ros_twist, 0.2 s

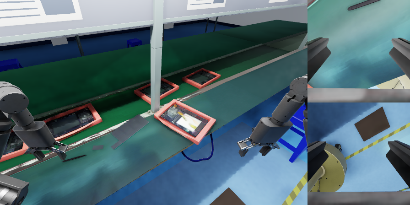R 462 -417 129, 2 1 -100, 3 -100 -1, 78. L 465 424 115, -1 0 -100, 2 -100 0, 78. Base. Head 0 37. Camera 113 0 685, 79 -1 -61, -2 -100 0

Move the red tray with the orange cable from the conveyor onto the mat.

right_twist: {linear: {x: 0.000, y: 0.000, z: 0.000}, angular: {x: 0.00, y: 0.00, z: 0.00}}
right_gripper: {position: 0.078}
left_twist: {linear: {x: 0.000, y: 0.000, z: 0.000}, angular: {x: 0.00, y: 0.00, z: 0.00}}
left_gripper: {position: 0.078}
cmd_vel: {linear: {x: 0.026, y: 0.002}, angular: {z: -0.10}}
head: {pan: 0.00, tilt: 0.00}
